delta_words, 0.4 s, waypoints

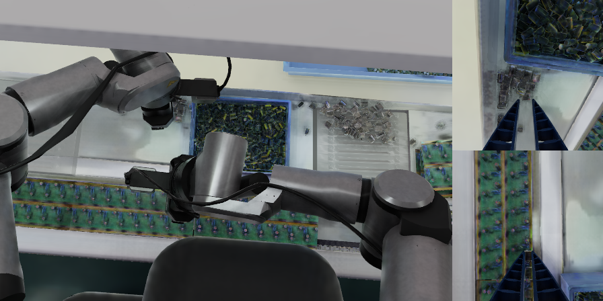R -101 1105 138, -35 94 3, 8 0 100, 9. L -133 1096 302, 1 100 0, 11 0 -99, 18. Camera 1127, 0 98 20, 100 0 0

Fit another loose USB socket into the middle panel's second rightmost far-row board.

R down 9 tipaway 0 close 9 L right 0 close 1
